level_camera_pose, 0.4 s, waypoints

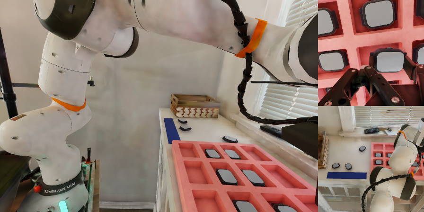R 277 225 101, 0 100 0, 11 0 99, 52. Camera 286, 2 26 97, 100 -7 0
R569556275500600500511500599052

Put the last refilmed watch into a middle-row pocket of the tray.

R571556272500600500501500600011
